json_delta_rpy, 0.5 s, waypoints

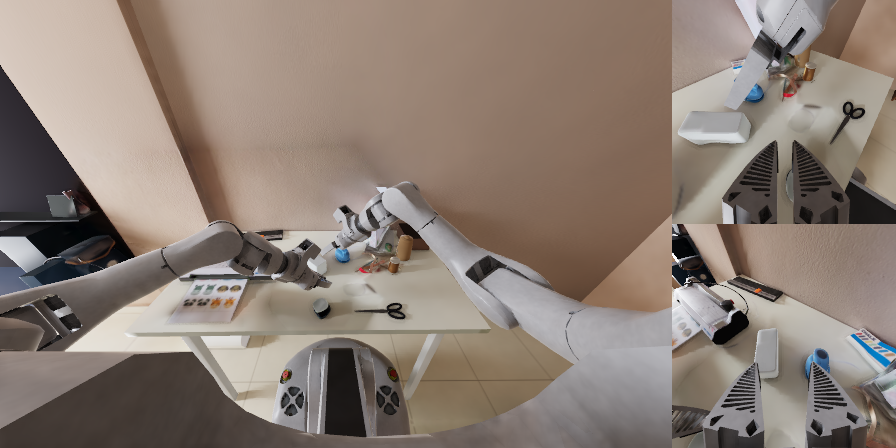R 386 32 132, 48 43 -77, 66 -75 0, 90. L 247 55 84, 44 -47 -77, -73 -68 0, 26. Base. Camera -236 22 614, 86 -1 -51, -1 -100 0

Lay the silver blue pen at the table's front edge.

{"right": {"position": {"x": -18.6, "y": -189.4, "z": 13.6}, "rotation": {"roll": 2.6, "pitch": -3.4, "yaw": -3.6}, "grip": 0.76}, "left": {"position": {"x": 122.2, "y": -125.2, "z": -23.1}, "rotation": {"roll": -1.3, "pitch": -0.9, "yaw": -4.2}}}
